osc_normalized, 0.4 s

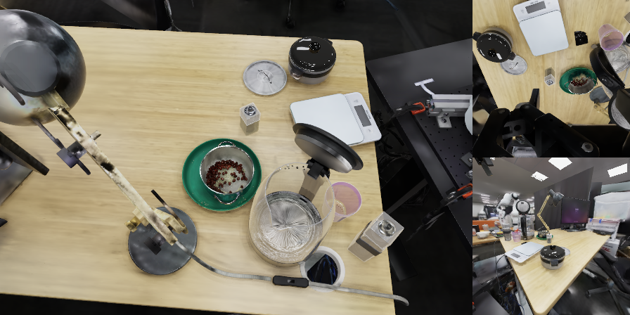R 327 -30 405, 39 -15 -91, 35 94 0, 89. Camera 777 280 772, -13 -44 -89, -96 29 0

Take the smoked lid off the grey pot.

[0.018, -0.060, -0.059, 0.009, 0.030, 0.039, -0.33]
